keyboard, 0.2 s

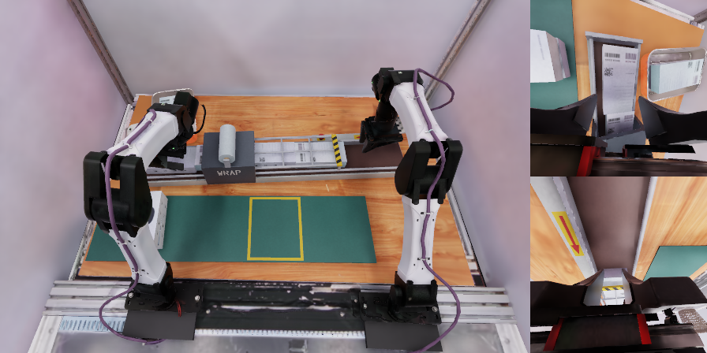R 302 761 558, 10 99 -2, 3 -2 -100, 36. L -298 746 521, -58 79 21, -5 -29 96, 85. Camera 855, -2 86 51, 100 2 0

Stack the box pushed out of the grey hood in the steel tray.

R> x1 L> r1
